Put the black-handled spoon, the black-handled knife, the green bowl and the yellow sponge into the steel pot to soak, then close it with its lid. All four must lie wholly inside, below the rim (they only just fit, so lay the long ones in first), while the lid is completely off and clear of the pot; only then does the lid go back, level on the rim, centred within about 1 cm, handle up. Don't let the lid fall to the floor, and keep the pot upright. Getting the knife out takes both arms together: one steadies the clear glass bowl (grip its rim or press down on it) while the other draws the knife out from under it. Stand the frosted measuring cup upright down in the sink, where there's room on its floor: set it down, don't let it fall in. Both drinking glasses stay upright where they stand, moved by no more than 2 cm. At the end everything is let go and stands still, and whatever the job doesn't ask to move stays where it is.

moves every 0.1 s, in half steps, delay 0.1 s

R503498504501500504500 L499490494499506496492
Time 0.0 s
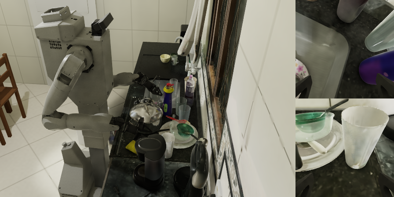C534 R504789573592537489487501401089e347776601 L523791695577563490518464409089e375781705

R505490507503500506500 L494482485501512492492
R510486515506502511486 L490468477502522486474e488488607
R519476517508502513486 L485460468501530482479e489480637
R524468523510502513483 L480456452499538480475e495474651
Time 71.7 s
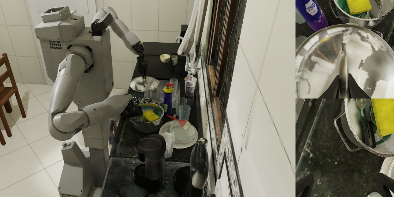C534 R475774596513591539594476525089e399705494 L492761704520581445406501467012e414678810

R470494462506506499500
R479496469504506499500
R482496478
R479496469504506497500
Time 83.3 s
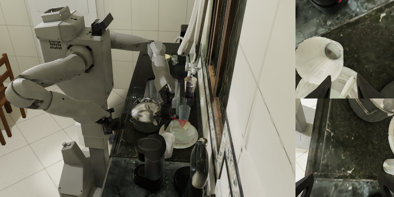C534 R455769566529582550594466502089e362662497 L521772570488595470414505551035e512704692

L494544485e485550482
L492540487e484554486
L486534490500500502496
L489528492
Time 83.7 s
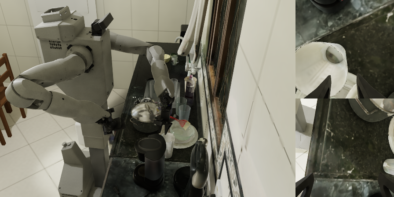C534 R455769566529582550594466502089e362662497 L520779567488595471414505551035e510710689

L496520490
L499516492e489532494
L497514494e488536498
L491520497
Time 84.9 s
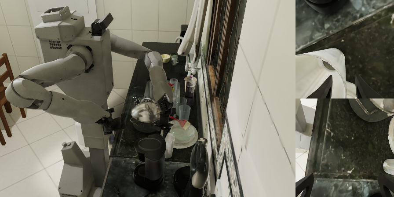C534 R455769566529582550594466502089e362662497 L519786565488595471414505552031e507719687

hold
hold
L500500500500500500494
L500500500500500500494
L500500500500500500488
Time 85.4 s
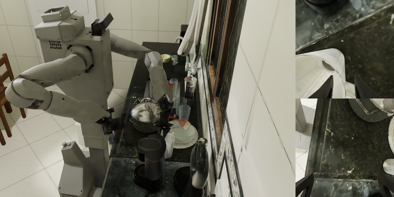C534 R455769566529582550594466502089e362662497 L519786565488595471414505552027e507719687

L500500500500500500488
L500500500500500500488
L500500500500500500491
L500500500500500500493
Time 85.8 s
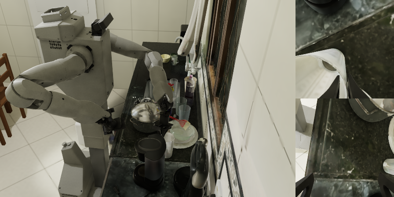C534 R455769566529582550594466502089e362662497 L519786565488595471414505552009e507719687

L500498500500500500495
L500500500500500500495
L500500500500500500495
L500500500500500500504
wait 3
L500488500
L500476500
L502444500
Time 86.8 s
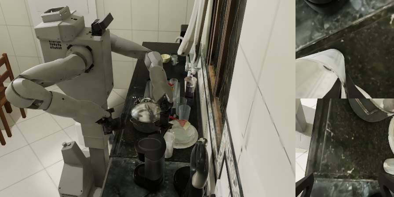C534 R455769566529582550594466502089e362662497 L519785565488595471414505551006e507719687

L502416498
L506388497
L510376500e520444511
L502386524e519448533
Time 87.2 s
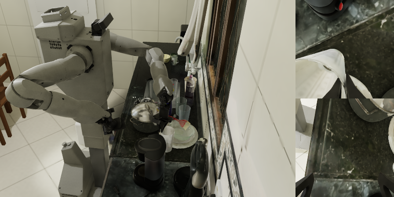C534 R455769566529582550594466502089e362662497 L518770565487595471415504552006e509712688

L497400543
L492434566
L495454572
L491464572
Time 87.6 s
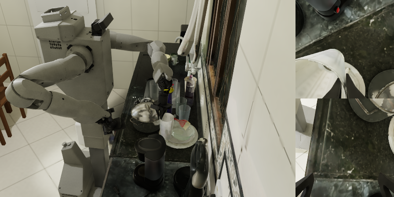C534 R455769566529582550594466502089e362662497 L516752573488595471415506552006e513703696

L494476550
L493474548e506470552
L493468556e505462560
L484460569
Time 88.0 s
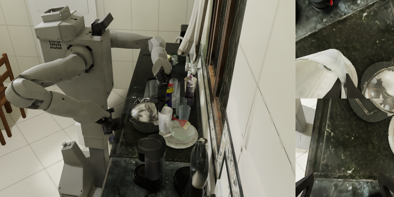C534 R455769566529582550594466502089e362662497 L514748583488595471415505552006e514700707

L500474553
L496482553
L491486562
L479482574e492472576
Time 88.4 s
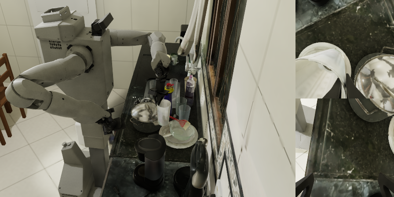C534 R455769566529582550594466502089e362662497 L512744594488595471415505552006e513695718

L496486553e494470556
L502490554
L497494561
L479498576
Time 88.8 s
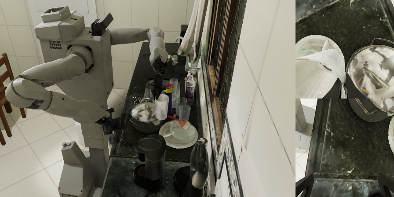C534 R455769566529582550594466502089e362662497 L510742605489595471414505551006e512692729

L493500560
L495500557
L489500562e478482564
L479500574e471480575
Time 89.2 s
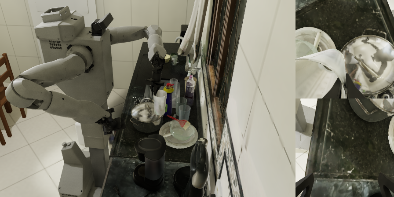C534 R455769566529582550594466502089e362662497 L507742617488595471414505551006e508691741

L493498560
L498494555
L489496562
L483498573
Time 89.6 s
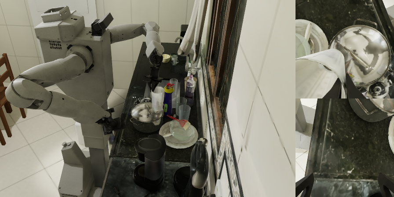C534 R455769566529582550594466502089e362662497 L504742628488595471414505551006e503689752

L493500560
L495500557
L490498564
L483498575
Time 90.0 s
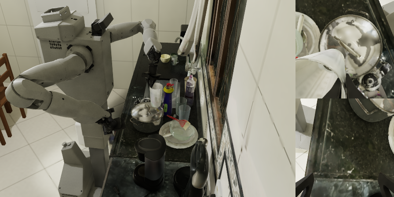C534 R455769566529582550594466502089e362662497 L501742640488595471414505552006e497688764

L493500560
L495498557e453512552
L487498563e446516557
L479500574
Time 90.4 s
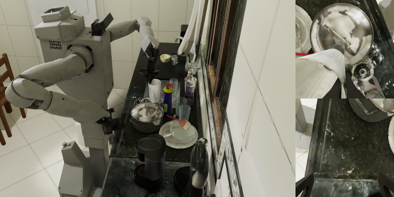C534 R455769566529582550594466502089e362662497 L500741652489595471415506552006e488688775

L489506560
L495502557
L492502564
L488502577
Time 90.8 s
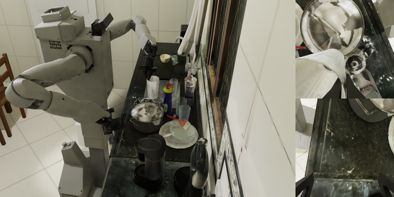C534 R455769566529582550594466502089e362662497 L497742664488595471415505552006e478689785

L497502557e440512544
L508504553e445514535
L511512559
L510520577
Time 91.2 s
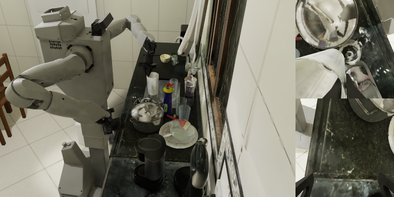C534 R455769566529582550594466502089e362662497 L497742675489595471415506552006e467689793

L511512557
L522512549
L529516554
L535522567
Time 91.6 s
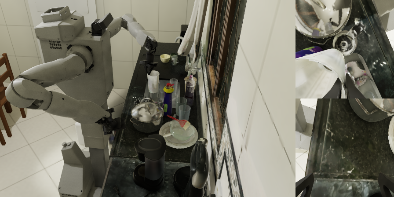C534 R455769566529582550594466502089e362662497 L499744686488595471415506553006e457689798

L526516551
L532520537
L546526533
L555534538
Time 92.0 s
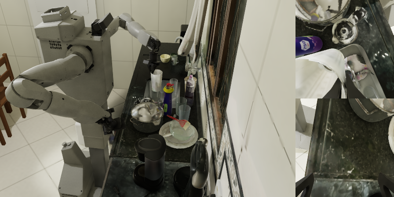C534 R455769566529582550594466502089e362662497 L506748695489595471414506552006e451689801

L537524527
L538524520
L548528521
L561536527
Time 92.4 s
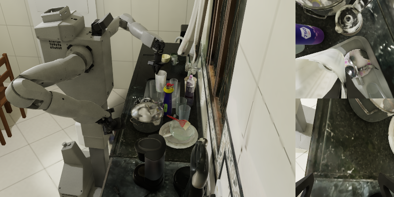C534 R455769566529582550594466502089e362662497 L514753701489595471414506552006e452690801

L544526520e515518492
L541530516e517522489
L543542518
L550556523
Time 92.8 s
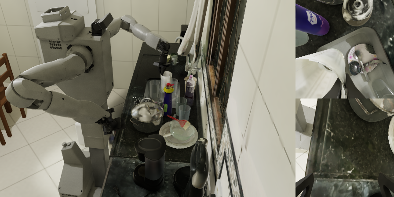C534 R455769566529582550594466502089e362662497 L524758705490595471414506551006e455693799

L535564517
L524568508
L513572506
L502578502
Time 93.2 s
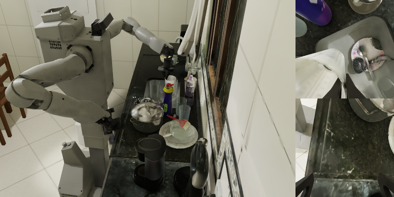C534 R455769566529582550594466502089e362662497 L532770709490595471414506551006e459696796

L502578498
L500578498
L498556498e504530489
L496556499e504532489
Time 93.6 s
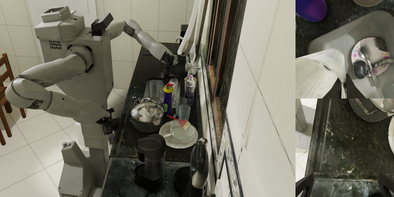C534 R455769566529582550594466502089e362662497 L532784709489595471414506551006e461700794

L497566496
L496584499
L491558497
L495554497
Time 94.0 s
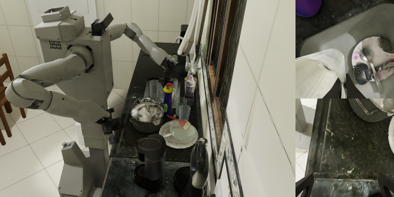C534 R455769566529582550594466502089e362662497 L532796709489595471414505551006e462706792

L502560498
L504560497
L493558497e504536485
L494550499e500532488
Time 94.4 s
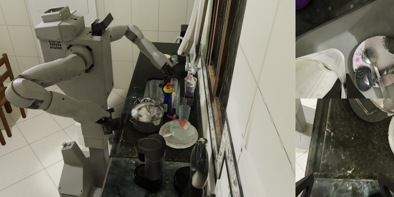C534 R455769566529582550594466502089e362662497 L533806709489595471414506551006e464710790

L495542497
L496536499
L500524498
L502520498
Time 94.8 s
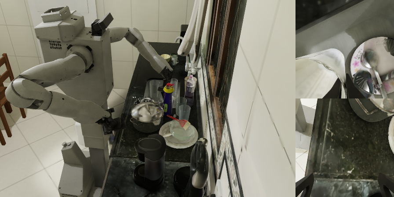C534 R455769566529582550594466502089e362662497 L531814709488595471414505551006e464714788

L500518498
L500518498
L498520498
L498518498
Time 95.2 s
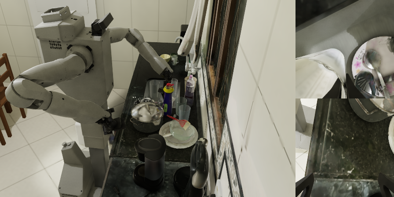C534 R455769566529582550594466502089e362662497 L532816709489595471414505551006e465715788

L500512498
L498508498
L500504498
hold
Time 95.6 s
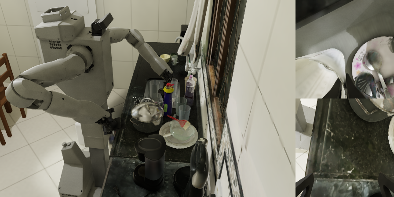C534 R455769566529582550594466502089e362662497 L532818709489595471414505551006e465716787

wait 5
L500504500
L500508500
L500510500
L498512500
L500512500
L500512500
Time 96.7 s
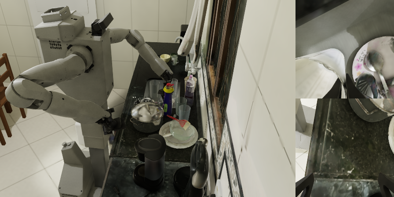C534 R455769566529582550594466502089e362662497 L532820709489595471414505551006e465717786

L500512500
L498512498
L498512498
L498514500
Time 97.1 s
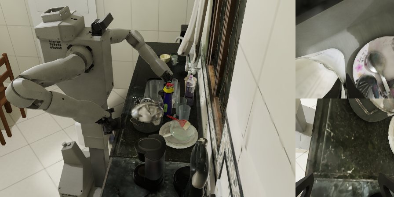C534 R455769566529582550594466502089e362662497 L533822709489595471414506551006e466718786

L500500500
L500500500
L498500500
hold
L498500500500500500525
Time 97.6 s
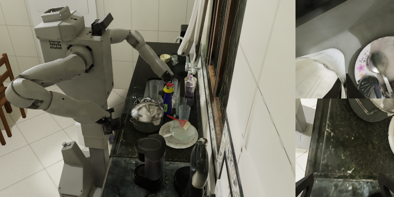C534 R455769566529582550594466502089e362662497 L533822708489595470415506552006e466718785

L498500502500500500525
L498500502500500500517
hold
hold
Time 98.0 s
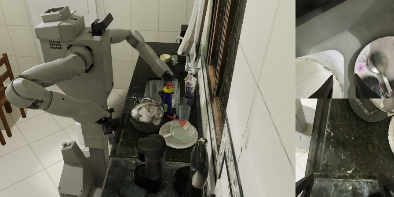C534 R455769566529582550594466502089e362662497 L533822708489595470415506552029e466718785

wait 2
L500490500
L500482500
L500460500
L501444504
L498422514
